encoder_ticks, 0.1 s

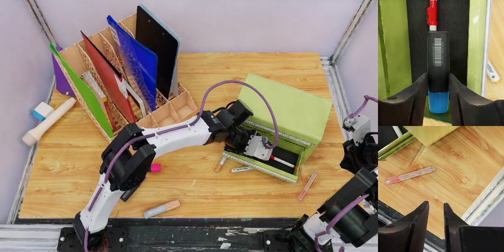R joints -50 80 66 -73 -36 -85, 207 -441 148, 47 35 -81, 59 -81 -1, 21. L joints -55 125 99 -26 22 59, 287 -167 76, 1 -67 -74, -85 38 -36, 26. Camera -167 7 972, 51 1 -86, 2 -100 -1
1482,2961,2799,1219,1636,1085,21,1421,3475,3172,1747,2300,2723,26

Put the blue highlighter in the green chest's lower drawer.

1482,2963,2799,1219,1636,1085,22,1433,3505,3189,1792,2305,2735,0
